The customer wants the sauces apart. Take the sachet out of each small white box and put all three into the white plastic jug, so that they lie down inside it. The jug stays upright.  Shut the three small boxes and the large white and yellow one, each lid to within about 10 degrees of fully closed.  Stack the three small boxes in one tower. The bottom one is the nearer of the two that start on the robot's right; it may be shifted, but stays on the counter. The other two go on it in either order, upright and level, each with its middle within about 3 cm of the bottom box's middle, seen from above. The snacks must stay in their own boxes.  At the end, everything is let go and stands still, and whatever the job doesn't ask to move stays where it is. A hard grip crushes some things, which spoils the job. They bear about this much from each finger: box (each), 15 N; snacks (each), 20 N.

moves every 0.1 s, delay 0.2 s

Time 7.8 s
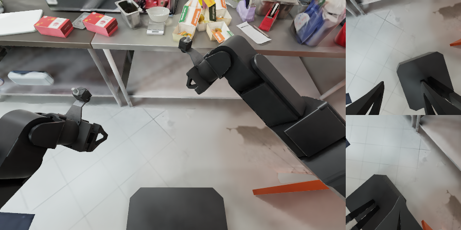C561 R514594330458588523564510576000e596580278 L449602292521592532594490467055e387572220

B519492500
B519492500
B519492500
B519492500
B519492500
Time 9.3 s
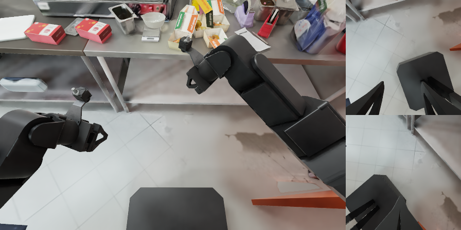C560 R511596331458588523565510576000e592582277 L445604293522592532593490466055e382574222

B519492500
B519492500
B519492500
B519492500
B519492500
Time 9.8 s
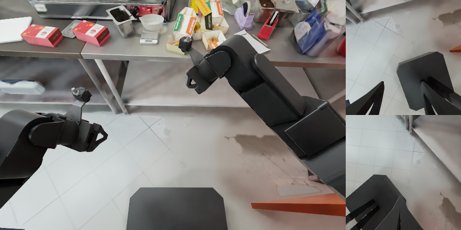C560 R512597334458588523564510576000e594583282 L447605296521592532594490467055e385575224

B519492500
B519492500
B519492500
B519491500
B519491500
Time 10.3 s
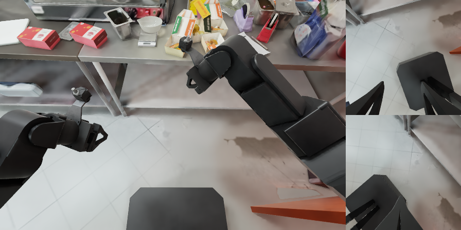C561 R515596330458588523563510577000e597582278 L449604291521592533594490467055e388574219

B519491500
B519492500
B519492500
B519492500
B519492500
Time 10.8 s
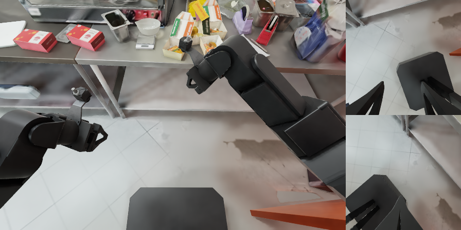C560 R513595332458588523564510576000e594581279 L447604295522592532594490466055e385573223

B519492500
B519492500
B519492500
B519492500
B519492501
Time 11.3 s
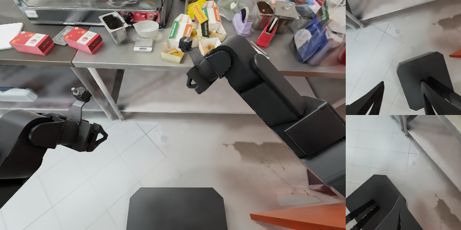C561 R514595332458588523564510576000e596581280 L448604294521592533594490467055e386573222

B519492500
B519492500
B519492500
B519492500
B519492500
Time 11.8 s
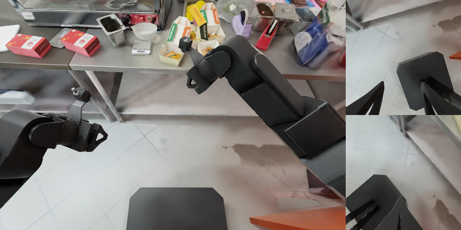C560 R512597331458588523564510576000e594583278 L447606293521592533594490467055e385575220

B519492500
B519492500
B519492500
B519492500
B519492500
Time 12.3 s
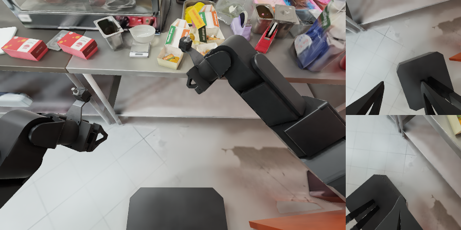C561 R511597330458588523564510576000e593583278 L445606292521592533594490467055e383575220

B519492500
B519492500
B519492500
B519492500
B518492500
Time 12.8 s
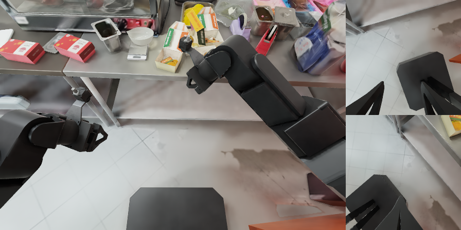C560 R512597333458588523564510576000e593583280 L446605295522592532594490466055e384575223

B518492500
B518491500
B519491500
B519492500
B519492500
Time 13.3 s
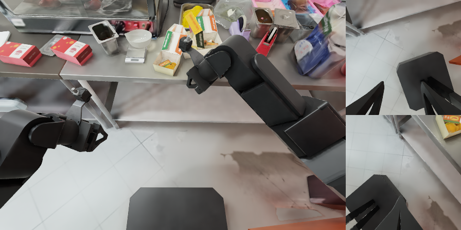C560 R513598334458588523565510576000e594584281 L447606297522592532593490466055e384576225

B519492500
B519492500
B519492500
B519492500
B519492500
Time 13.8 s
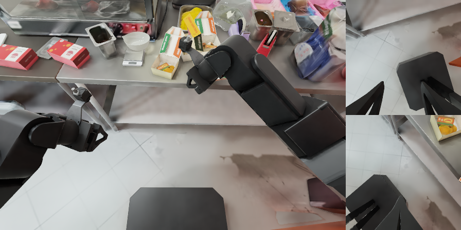C560 R513596332459588524565510575000e594582278 L447604295522592532593490465055e384574224

B519492500
B519492500
B519492500
B519492500
B519492500
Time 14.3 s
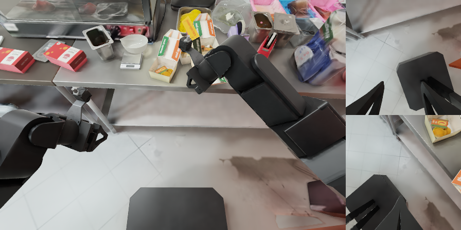C560 R508599331458588523564510576000e590585278 L442607293522592532594490466055e380577222

B519492500
B519492500
B519492500
B519492500
B519491500
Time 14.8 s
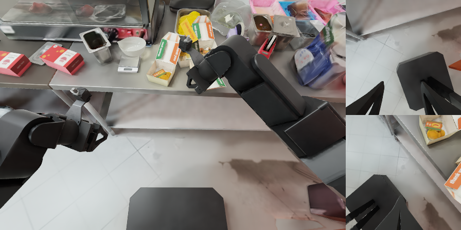C560 R511595334458588523564510577000e593581282 L446604296521592533594490467055e384573224

B519491500
B519491500
B519492500
B519492500
B519492500
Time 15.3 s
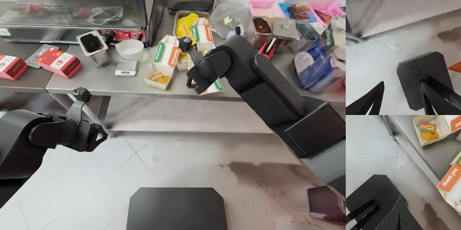C560 R512595331458588523564510576000e594581278 L447603293521592532594490467055e384573221

B519492500
B519492500
B519492500
B519492500
B519492500
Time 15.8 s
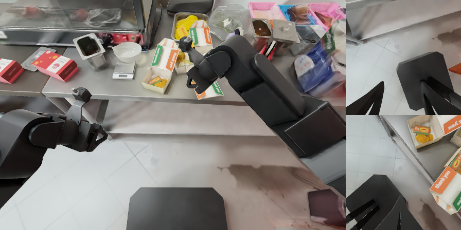C561 R508594332458588523563510577000e589580279 L442602294521592533594490467055e380572221

B519492500
B519492500
B519492500
B519492500
B519492500
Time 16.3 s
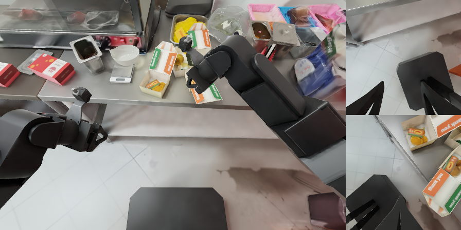C561 R513592328459588524565510575000e594578274 L447600291522592532593490465055e383570220

B519492500
B519492500
B519492500
B519492500
B519492500
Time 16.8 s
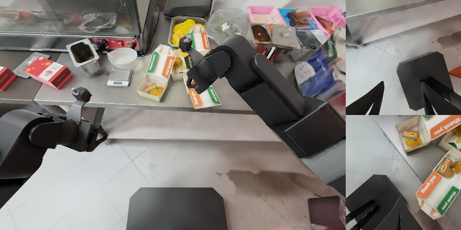C560 R511597333458588523564510576000e592583280 L445605295522592532594490466055e383575223

B519492500
B519492500
B519492500
B519492500
B519492500
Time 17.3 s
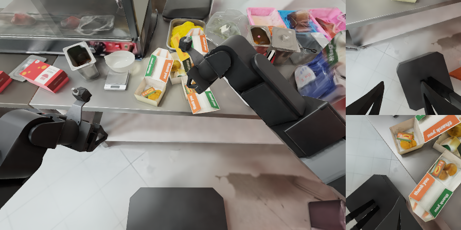C561 R512597330458588523563510577000e594583277 L447605291521592533594490467055e385575218

B519492500
B519492500
B519491500
B519491500
B519491500
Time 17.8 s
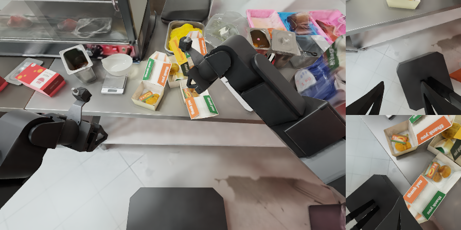C560 R512596331458588523564510576000e594582278 L446604293521592532594490467055e384574221

B519492500
B519492500
B519492500
B519492500
B519492500
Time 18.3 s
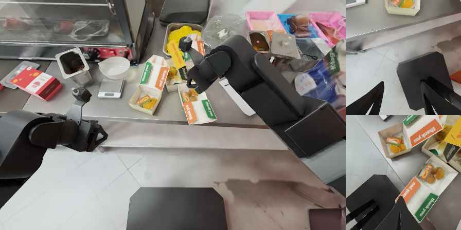C560 R512595331458588523564510576000e593581278 L446603293522592532594490466055e383573221

B519492500
B519492500
B519492500
B519492500
B519492500
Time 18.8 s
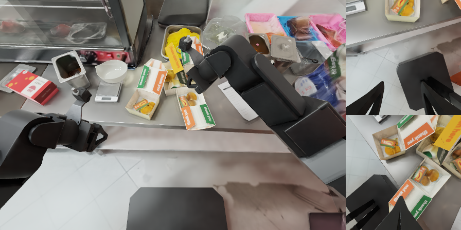C562 R512595327458588523564510576000e593581273 L446604289522592532594490466055e384573217

B519492500
B519492500
B519492500
B519492500
B519492500
